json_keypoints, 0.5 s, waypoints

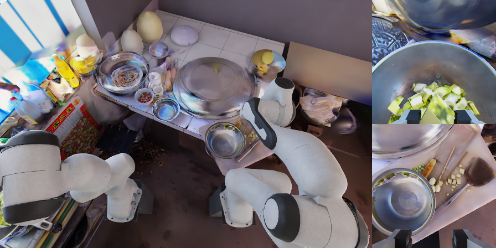R 311 -365 315, 0 1 -100, -4 -100 -1, 38. L -127 832 325, 4 17 -98, 100 1 4, 31. Camera -176 -14 1142, 48 0 -88, 4 -100 2
{"right": {"points": [311.8, -366.1, 434.6, 312.6, -336.2, 314.8, 310.3, -394.3, 314.4]}, "left": {"points": [-131.5, 811.0, 443.1, -101.3, 832.3, 326.1, -151.9, 831.6, 323.9]}}

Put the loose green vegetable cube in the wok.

{"right": {"points": [312.0, -366.4, 434.6, 312.8, -335.8, 314.8, 310.5, -395.3, 314.4]}, "left": {"points": [-122.8, 853.5, 362.0, -99.6, 883.6, 245.5, -149.0, 882.1, 245.7]}}
